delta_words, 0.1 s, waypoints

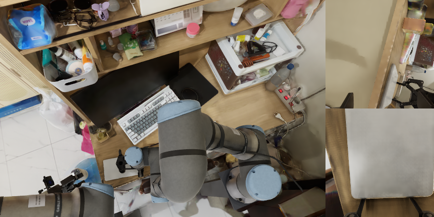R -118 1191 144, 0 100 1, -16 -1 99, 62. L -411 1179 75, 78 33 54, 15 -93 35, 87. Camera 1202, 0 93 37, 100 0 0

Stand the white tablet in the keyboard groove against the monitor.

R left 28 down 1 near 19 cw 7 close 1 L right 1 tipaway 0
